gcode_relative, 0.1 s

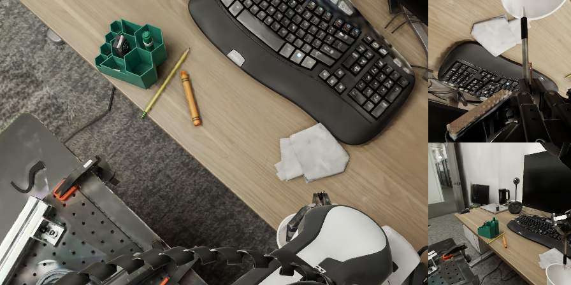R 570 -194 215, 41 44 -80, -72 69 1, 12. Camera 408 -121 1052, 13 13 -98, 71 -70 0

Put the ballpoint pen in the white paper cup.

G91 G1 X-3.7 Y-3.6 Z-12.9 A0.0 B0.0 C0.0 S0.0
